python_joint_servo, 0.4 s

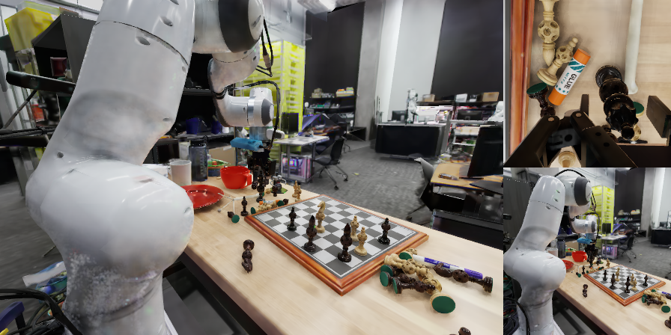R joints 14 22 17 -104 -8 127 34, 559 319 85, 0 0 -100, 0 100 0, 55. Camera -32 -309 361, 63 73 -25, 75 -66 -1
arm.servo_j([0.247, 0.381, 0.299, -1.814, -0.142, 2.208, 0.601])
arm.gripper.move(0.055)

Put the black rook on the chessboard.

arm.gripper.move(0.014)
